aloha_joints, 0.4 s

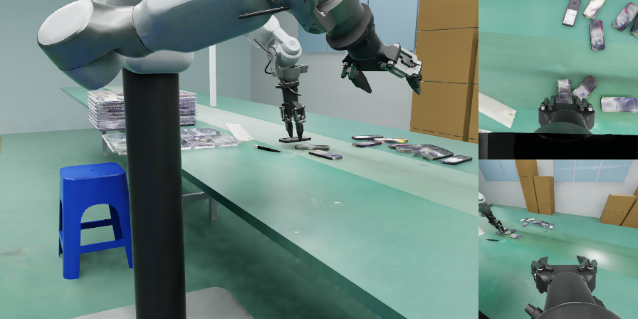R joints 83 -73 -85 116 5 -28 -78, 297 -463 240, 77 29 -57, 37 -93 2, 89. L joints 154 56 -78 -73 -147 25 -34, 541 245 32, 18 2 -98, 12 -99 0, 47. Camera -288 -1091 300, 41 89 -22, 91 -42 0
[2.696, 0.978, -1.367, -1.280, -2.568, 0.438, -0.601, 0.52, 1.448, -1.281, -1.478, 2.022, 0.081, -0.495, -1.361, 1.00]

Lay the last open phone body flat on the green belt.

[2.742, 0.953, -1.397, -1.113, -2.562, 0.523, -0.546, 0.41, 1.448, -1.281, -1.478, 2.022, 0.081, -0.495, -1.361, 1.00]
